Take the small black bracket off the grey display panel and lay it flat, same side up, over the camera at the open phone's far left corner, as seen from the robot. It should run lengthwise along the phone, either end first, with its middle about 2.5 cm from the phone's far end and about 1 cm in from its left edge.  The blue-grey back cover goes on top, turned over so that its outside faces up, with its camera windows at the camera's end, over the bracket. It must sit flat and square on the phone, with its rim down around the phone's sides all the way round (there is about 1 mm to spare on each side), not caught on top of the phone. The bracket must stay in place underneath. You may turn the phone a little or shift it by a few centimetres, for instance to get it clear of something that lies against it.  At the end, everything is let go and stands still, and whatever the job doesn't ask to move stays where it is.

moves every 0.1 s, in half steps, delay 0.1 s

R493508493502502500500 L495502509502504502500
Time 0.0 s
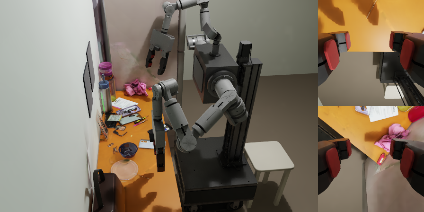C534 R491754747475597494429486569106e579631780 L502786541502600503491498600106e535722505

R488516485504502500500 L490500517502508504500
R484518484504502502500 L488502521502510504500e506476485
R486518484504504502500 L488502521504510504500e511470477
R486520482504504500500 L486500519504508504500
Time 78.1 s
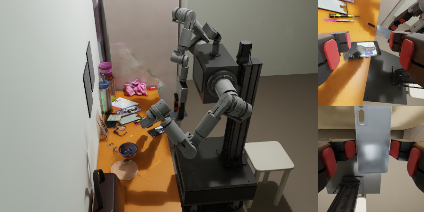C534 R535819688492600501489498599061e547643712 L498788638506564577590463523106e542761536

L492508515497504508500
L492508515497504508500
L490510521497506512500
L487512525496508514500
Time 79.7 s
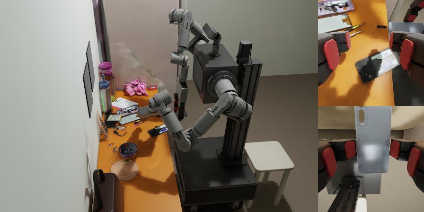C534 R535819688492600501489498599060e542644714 L490796655497572569600496509106e536759546

L492508521497506510500e490490499
L492508517497506510500
L490508515497504508500
L492506513497504506500
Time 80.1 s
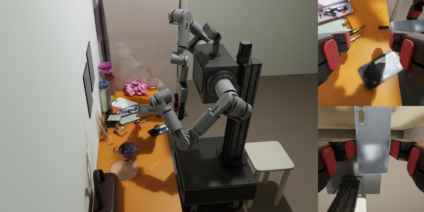C534 R535819688492600501489498599060e541644714 L489799659495573568600502505106e535759547

Re483506504 L495506511497504506500
Re481506504 L495506511497504506500
L495506511497502506500
L495504509499502506500e495494493
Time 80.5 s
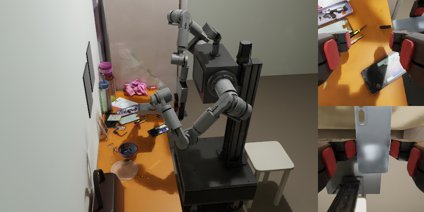C534 R535819688492600501489498599060e539645715 L487800661494574566600506503106e535758548

L495504509499502506500e493492491
L495504508498502504500
L497502508498502504500
Re483506504 L497502506
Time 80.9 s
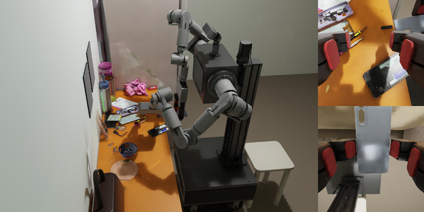C534 R535819688492600501489498599060e539645715 L486801663492575566600510501106e534757548

Re481508504 L497502506500502504500
L497504506
L497502506500502502500
L497502506500502502500e494492495
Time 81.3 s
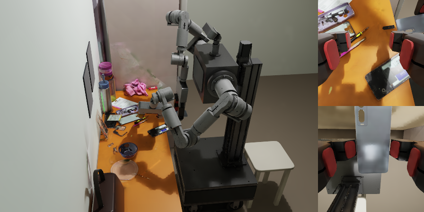C534 R535819688492600501489498599060e537645716 L486801664491575566599512500106e533757549

L498502504e495492493
L498500504500502504500
Re483508504 L498502504
Re481508504 L498502504
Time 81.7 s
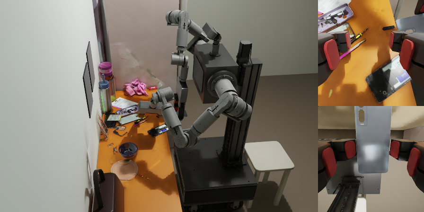C534 R535819688492600501489498599060e536646716 L486801665491575566599513499106e533756548

L498502504498502502500
L498502504
L498502504
L498502504500500502500
